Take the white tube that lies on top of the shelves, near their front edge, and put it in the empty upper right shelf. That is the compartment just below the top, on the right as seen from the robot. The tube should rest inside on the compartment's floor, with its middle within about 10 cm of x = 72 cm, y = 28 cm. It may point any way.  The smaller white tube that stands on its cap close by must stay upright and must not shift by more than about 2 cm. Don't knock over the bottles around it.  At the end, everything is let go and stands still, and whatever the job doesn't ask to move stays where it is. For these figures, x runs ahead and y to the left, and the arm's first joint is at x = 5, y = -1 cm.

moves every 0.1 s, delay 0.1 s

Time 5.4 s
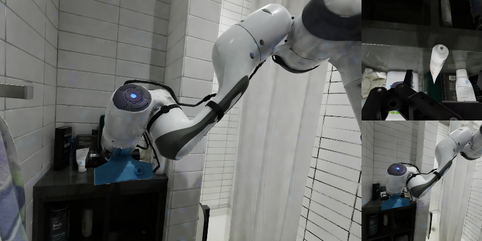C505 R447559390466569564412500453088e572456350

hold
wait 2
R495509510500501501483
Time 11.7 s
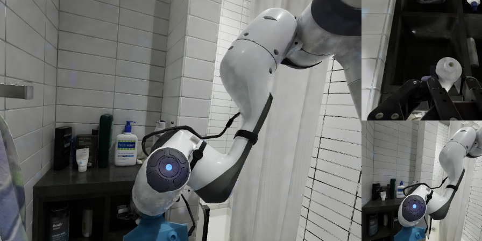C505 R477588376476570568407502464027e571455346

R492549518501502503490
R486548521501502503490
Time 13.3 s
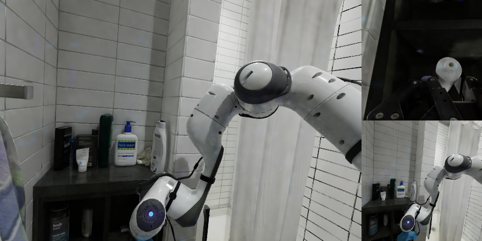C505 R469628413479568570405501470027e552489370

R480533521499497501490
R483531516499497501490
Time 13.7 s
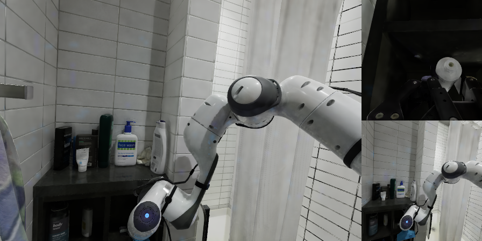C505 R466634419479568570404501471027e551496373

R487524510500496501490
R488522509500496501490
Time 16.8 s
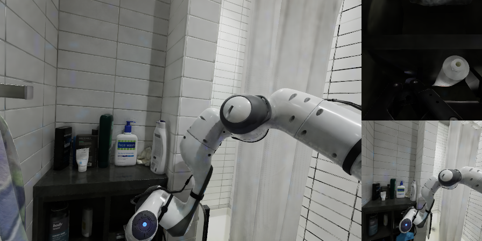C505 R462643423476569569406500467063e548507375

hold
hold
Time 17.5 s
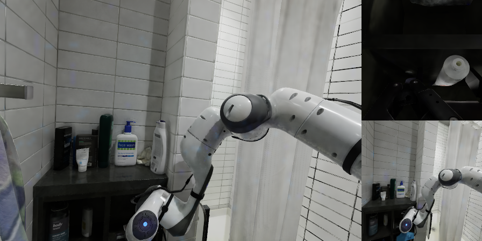C505 R462643423476569569406500467063e549506374

R510470474
R513456462
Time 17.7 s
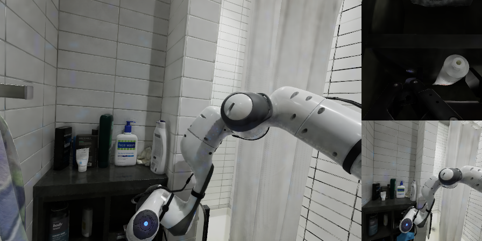C505 R463642421476569568406501466063e549504374

R515448456
R518443455502502501500
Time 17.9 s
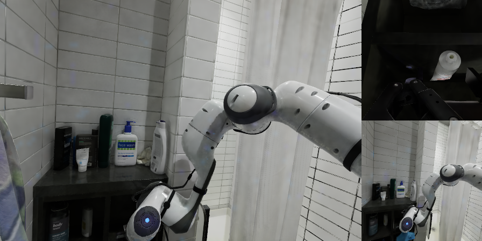C505 R464637416475570567406500465063e550498373

R516457469503502501500
R513472483503503501500
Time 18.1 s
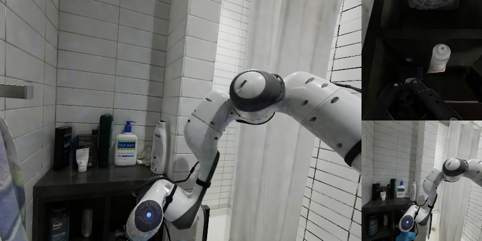C505 R465630409475571566406500465063e551491370

R509486494503503501500
R505495500503503501500
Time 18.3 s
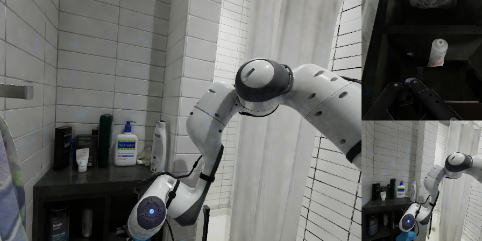C505 R467625406475570567406500465063e552486368

R502498501502503501500
R500499501502503501500
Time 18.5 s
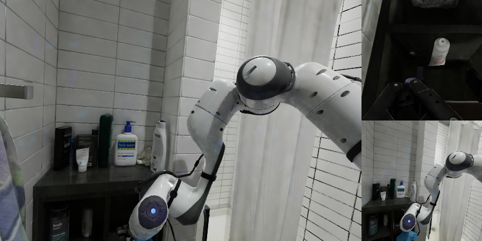C505 R468625406475570567406500465063e553485368

R498498500
R497499499
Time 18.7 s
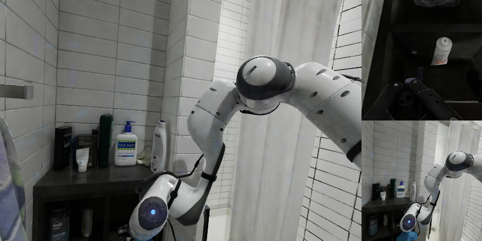C505 R469625407476569568406500467063e553485368

R497500498
R498501499
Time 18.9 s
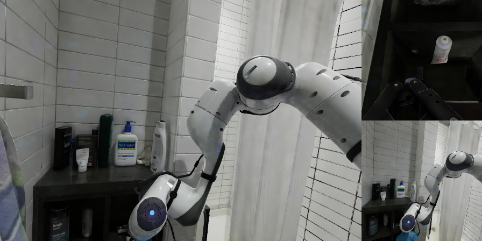C505 R469624407476569569405500467063e553485367

R499502500
R499502500
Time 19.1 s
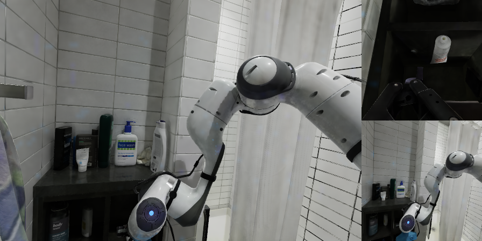C505 R468624406476569569405500468063e553485367

R499502500
R499502500
R499502500
R499502500
R499502500
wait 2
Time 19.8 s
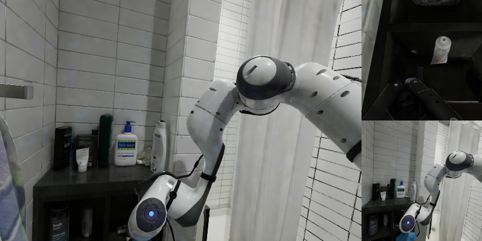C505 R469624406476569569405500468063e552485367

R498500501
R498500501
R498500501
hold
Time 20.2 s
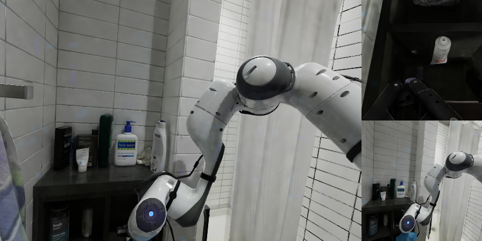C505 R468624406476569569405500468063e552485367

hold
hold
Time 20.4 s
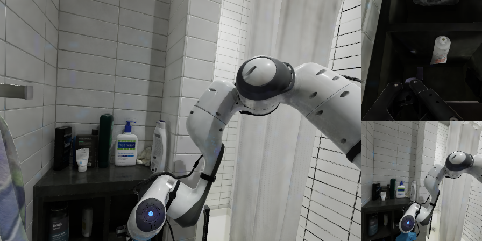C505 R468624406476569569405500468063e552485367

done
